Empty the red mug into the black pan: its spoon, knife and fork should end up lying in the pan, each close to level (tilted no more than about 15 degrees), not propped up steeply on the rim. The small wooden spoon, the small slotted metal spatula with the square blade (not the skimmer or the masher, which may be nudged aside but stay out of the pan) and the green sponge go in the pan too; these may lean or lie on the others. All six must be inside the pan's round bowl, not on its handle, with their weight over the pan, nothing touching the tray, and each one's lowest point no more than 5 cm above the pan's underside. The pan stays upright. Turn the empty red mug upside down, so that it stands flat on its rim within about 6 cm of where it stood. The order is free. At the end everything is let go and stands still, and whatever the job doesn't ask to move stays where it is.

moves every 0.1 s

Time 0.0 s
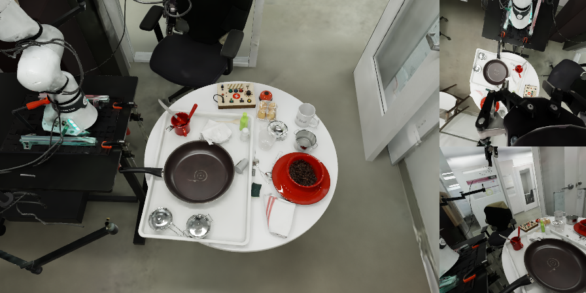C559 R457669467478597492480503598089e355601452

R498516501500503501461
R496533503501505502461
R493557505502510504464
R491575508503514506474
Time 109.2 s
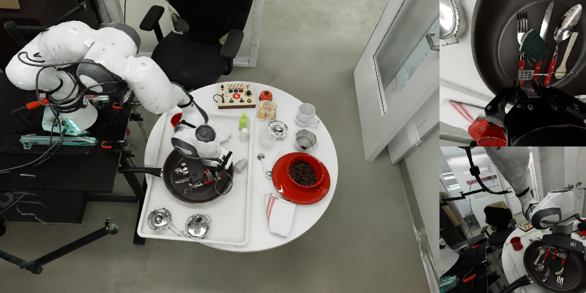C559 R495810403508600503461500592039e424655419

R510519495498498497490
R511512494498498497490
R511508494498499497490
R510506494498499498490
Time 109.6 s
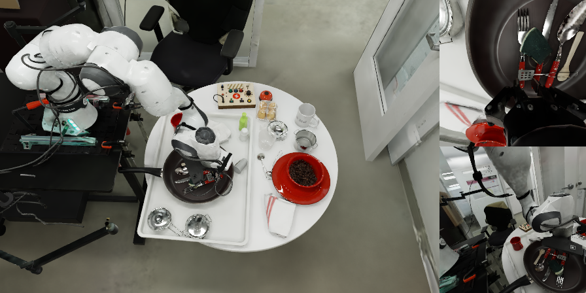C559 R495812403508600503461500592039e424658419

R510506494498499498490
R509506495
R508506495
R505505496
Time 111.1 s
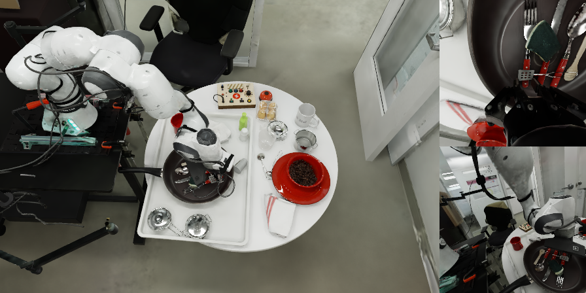C559 R498814402510599502460502592039e425661418

R499498501500500500517
R499498501500500500517
R499498501500500500517
R499497501500500500509
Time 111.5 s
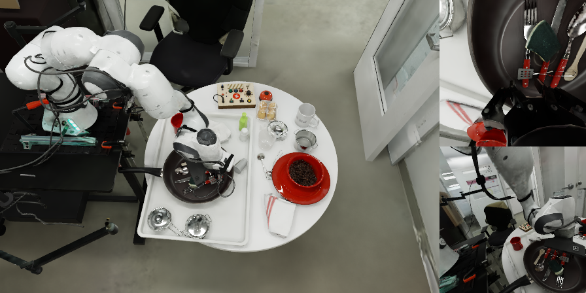C559 R498814402510599502460502592056e425660418

R497485502502508504500
R496472503504516507500
R490456510507527513500
R485445516509535517500
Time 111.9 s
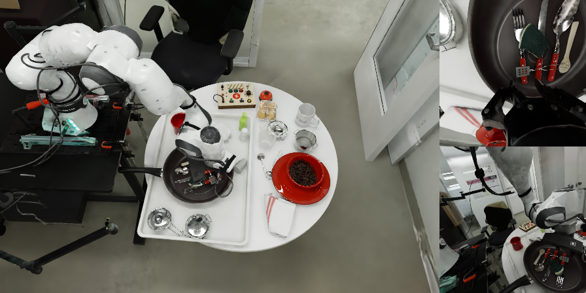C559 R497808402504600504477497597056e424656420

R476446529510540519500
R468451539511543520500
R458464549511544521500
R452474555511544521500
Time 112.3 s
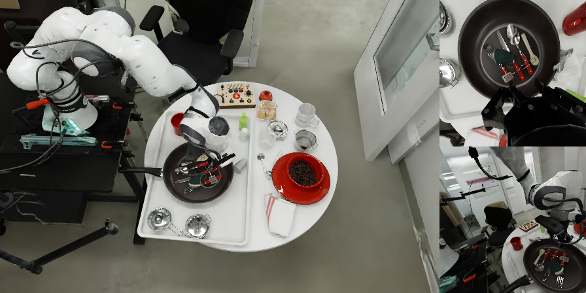C559 R490795413489598515521487597056e421645426

R449483558511544521489
R448487559511544520489
R449493559512545520492
R450496560512545520500
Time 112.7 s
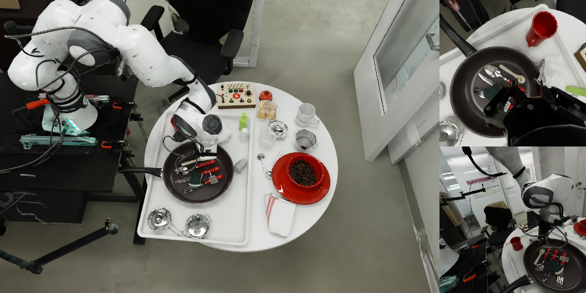C559 R476793429480593532564488576045e419640429

R455498558512542519500
R459500556511539517500
R467499548510533514500
R473498541509529512500
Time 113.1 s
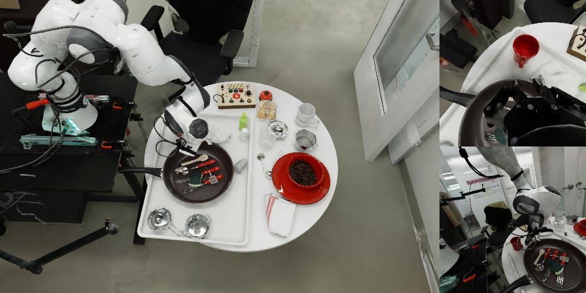C559 R464795443479586547588497547045e419638430

R482496530507522508500
R488495522506517505500
R495494514504511502500
R499494510503508500500
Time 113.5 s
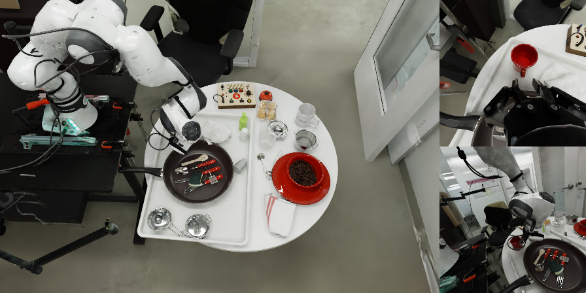C559 R459796449480583553594502533045e418638429

R502494507502505499500
R503494507502504499500
R503494506502503499500
R502494506502503499500
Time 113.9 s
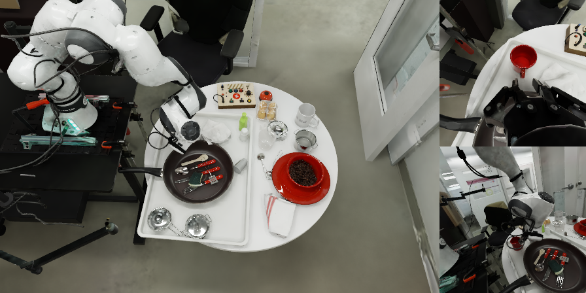C559 R459795449481582553595502532045e418638429

R502495505502503499500
R501497503
hold
hold
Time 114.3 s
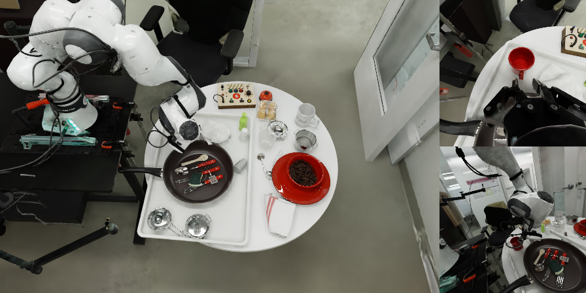C559 R460794450483582555596501529045e417637429

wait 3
R499507502
R498513504
R496523508500498499500
R495532511
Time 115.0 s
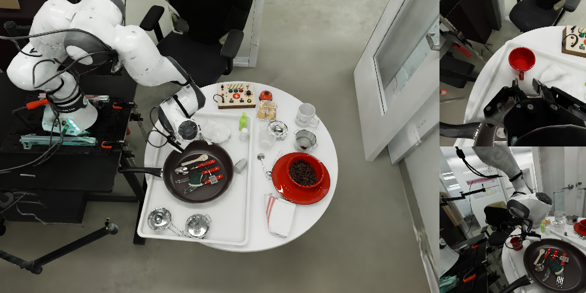C559 R459796452483582555596500529045e418638428

R495535512
R496535512
R499532511
R502529511
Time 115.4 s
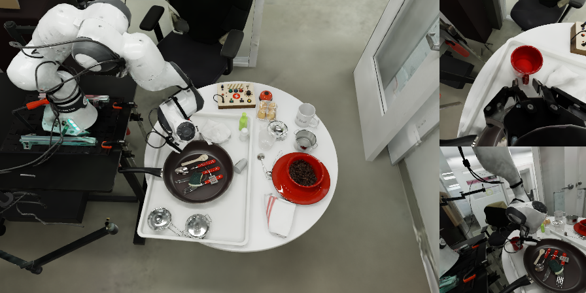C559 R456804455483582554596501530045e421643428

R504525510
R505522509
R506517505
R506514503
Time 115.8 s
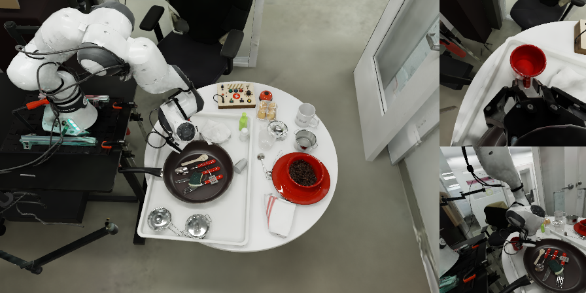C559 R456807458483582555596501530045e423646428

R506511501501499500460
R506509501501499500460
R505509501501499500460
R504509501501499500468
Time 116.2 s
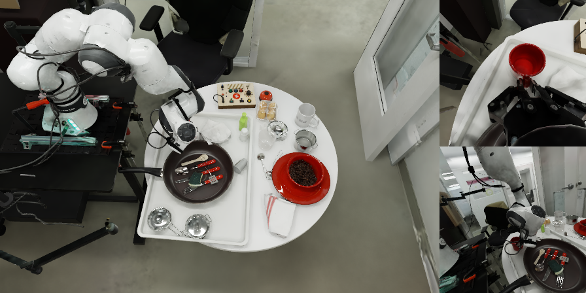C559 R456808458483582555596500529018e423647428

R503508501501499500477
R502506501500499500487
R500506500500499500487
R499506500500499500487
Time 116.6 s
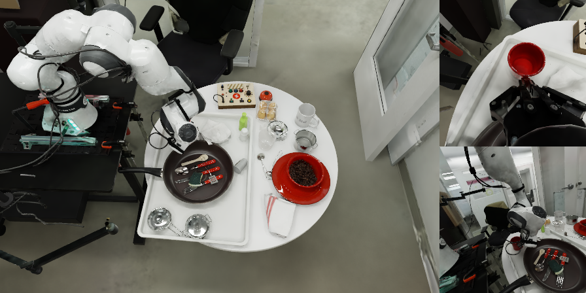C559 R457809458483582555595500530013e423648428

R499497500
R499488500
R500482500492497502490
R501475500484495503490
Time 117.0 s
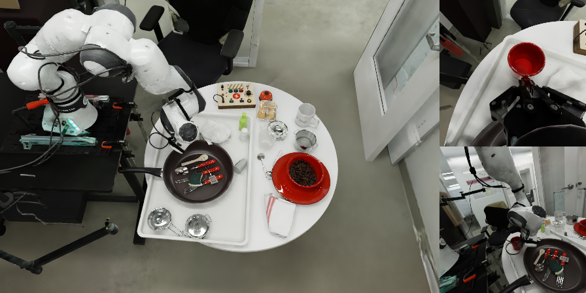C559 R458808458482583553595500531013e423647431

R502466502474492504490
R501459504465490505490
R499455507460489505490
R498454508458489504490
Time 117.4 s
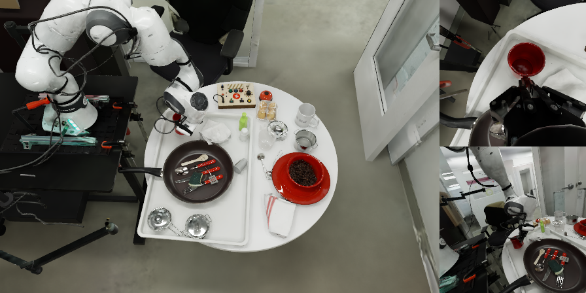C559 R461801460473594523590516540013e421639452

R497459508457490503490
R497465506457490503490
R496473505458491504490
R498479503458491504490
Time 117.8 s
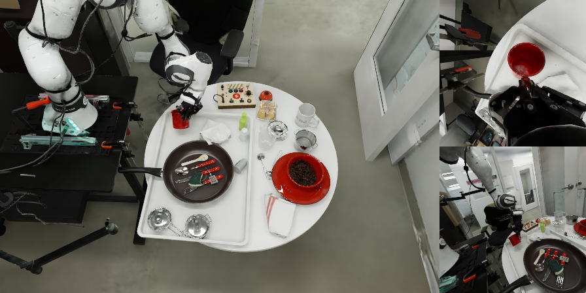C559 R460793466470593480584536541013e412636481

R503488502458491504490
R507495502457490503490
R509502501457490502490
R511506501458490502490
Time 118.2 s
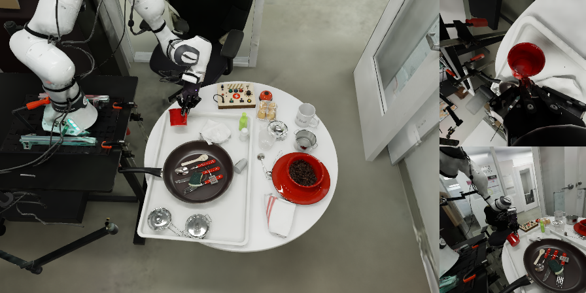C559 R459791471471577443577554533013e405646501

R512508499463491501490
R514508497467492500490
R515505494474494500490
R515502493479495499490
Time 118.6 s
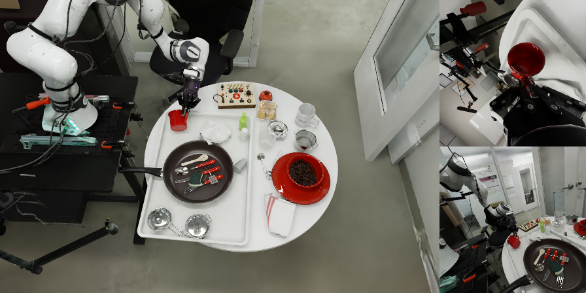C559 R459796474475557422573564523013e401663512

R514500492486497499490
R512500493491499498490
R510499493493500498490
R508500493495501498490
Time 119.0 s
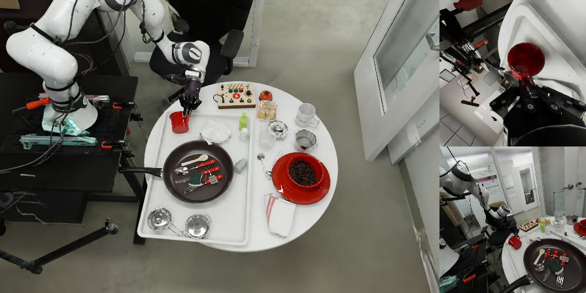C559 R460798474477551417572566520013e401670514

R507500493496501498490
R507499493497501497490
R506499493497501497490
R506499492497501497490
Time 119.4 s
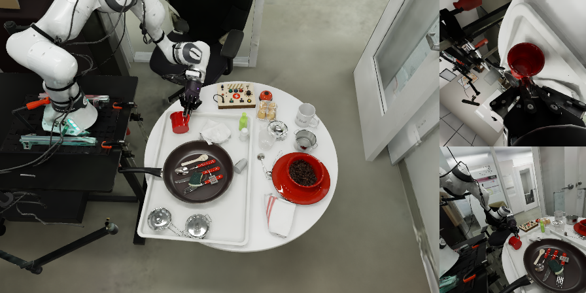C559 R460798474476550417572566520013e401671514

R506499493497501497490
R506499493498500497490
R505499493
R503499495
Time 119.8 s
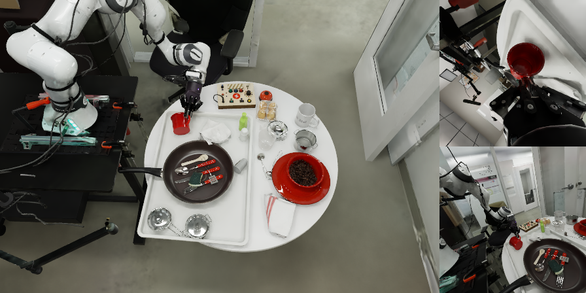C559 R462798472477549416574565518013e402672514

R502498498
hold
R499499503
R498499503
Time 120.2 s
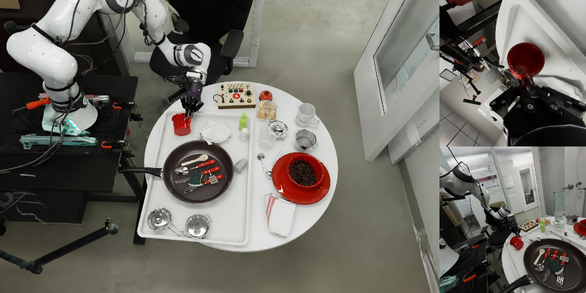C559 R463798471478549416574565518013e402672514

R497499503
R497499503
R497499502
R497499501
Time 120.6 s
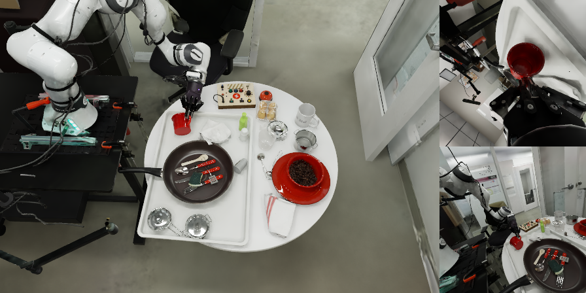C559 R462798472478549416574565519013e402672514

R497499500
R498499499
R498499498
R498499498
R498499498
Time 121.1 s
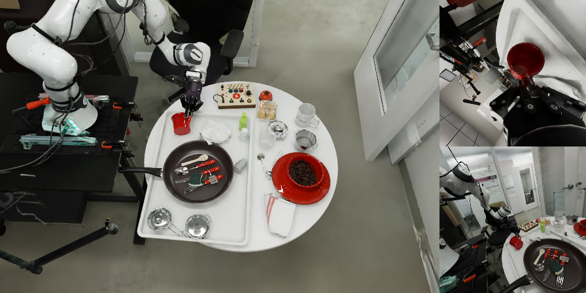C559 R462798472478549416574565519013e402671513

hold
hold
R500499500502503501514
R501499501505505502511
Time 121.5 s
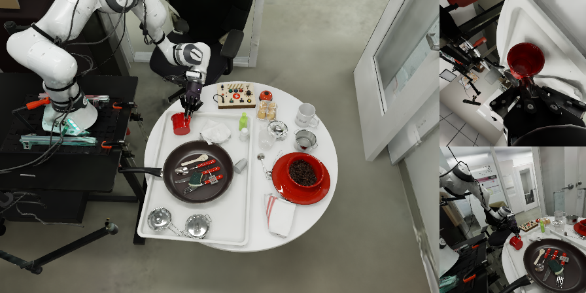C559 R462798472477550416574565518017e403670513

R501499500511510503511
R500500500516514505500
R499501500523519507500
R498502500528522508500
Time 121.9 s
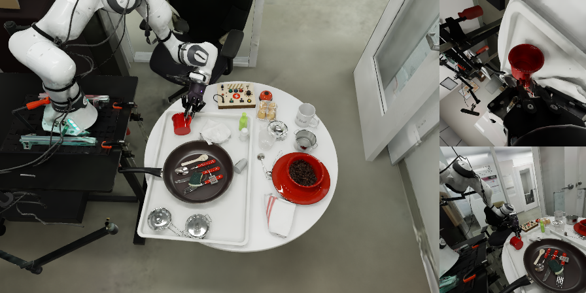C559 R462798471465560428575564516024e409666506

R498503501532525508500
R497503502534526509500
R497504503535526509500
R496504505535526508500
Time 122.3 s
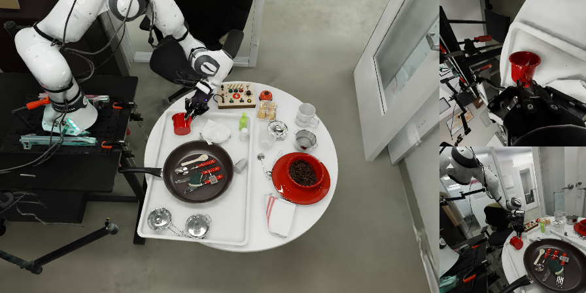C559 R463798470444574462575564516024e419659490

R496504506534525508500
R495504506534525508500
R494503507534525509500
R495503507534525509500
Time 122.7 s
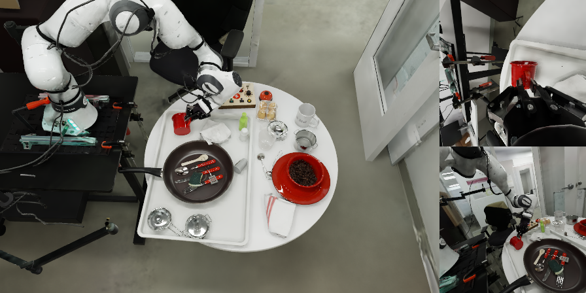C559 R462798469434575504575564516024e427656472

R498503508532523508500
R501504508530521507500
R502507508526518506500
R502510508522515505500
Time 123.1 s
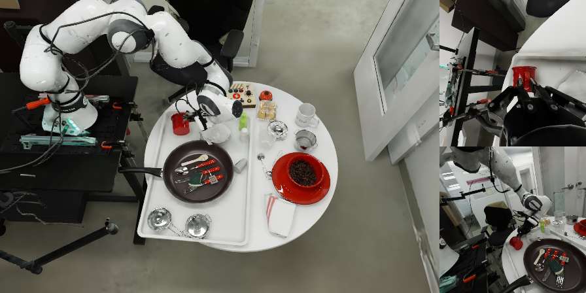C559 R461796469435565539575564516024e430658456

R501513508517510504500
R501514508513507503500
R502513508509503502500
R502512508506501501500
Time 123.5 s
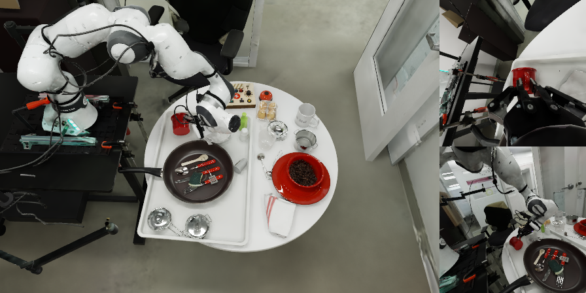C559 R461797469438559551575564517024e432660450

R502511507504500501500
R502510506503500501500
R502510504503500501500
R501510502
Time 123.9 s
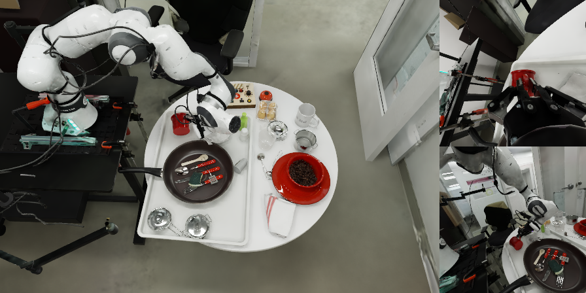C559 R461797471438558553575564518024e432662450

R500509500501499501476
R500506498500499500476
R501502497500499500479
R501499498499499500487
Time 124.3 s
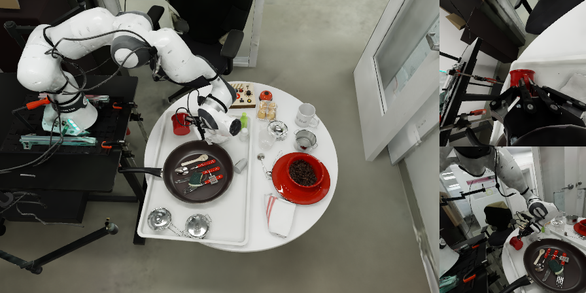C559 R461799471437556553574564520013e433665450

R500499498499500499487
R499500499499500500487
R499491501
R499483502
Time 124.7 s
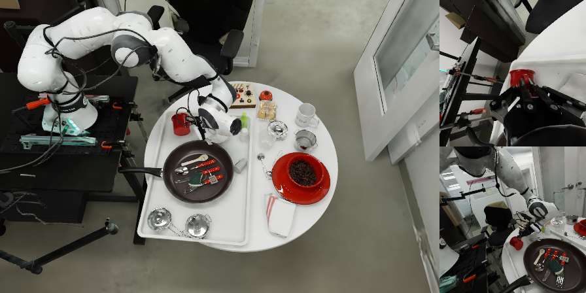C559 R461799471437557552574564520013e432664452

R499479505492500498490
R498476507485499496490
R495474511474499493490
R490473515467498492490
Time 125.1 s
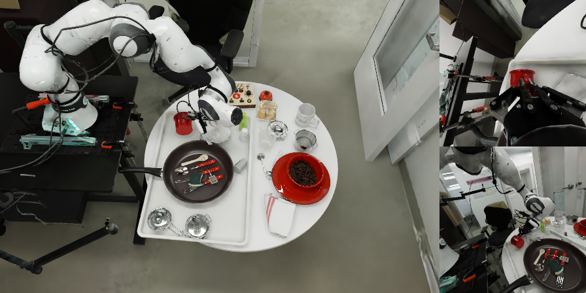C559 R464797472439566544577562512013e430658458

R485474516461498491490
R481475514458497491490
R480481511457498490490
R481487508458498489490
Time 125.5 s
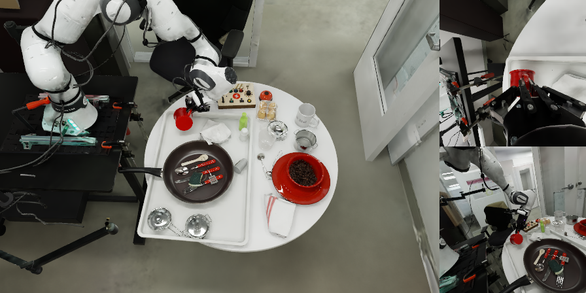C559 R463792479446583510583555492013e420647477

R483494505458498488490
R485500503458498488490
R487507501459498488490
R490514500459498487490
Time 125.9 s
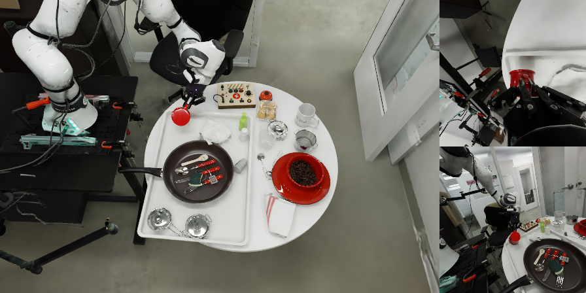C559 R459792483455585474589539475013e409647496

R494522497459498487490
R498527496459497487490
R502528495462497489490
R504528494465497490490
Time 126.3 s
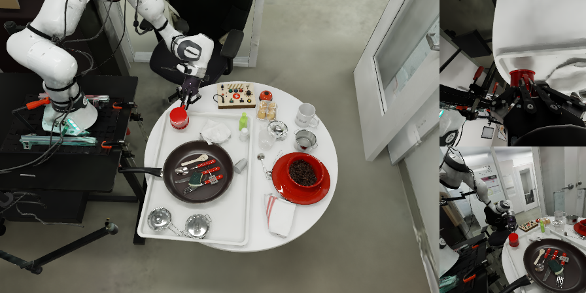C559 R456799485466574442593517467013e400659511

R506523493471498492490
R507519492476499493490
R507514492483499495490
R507511493489500497490
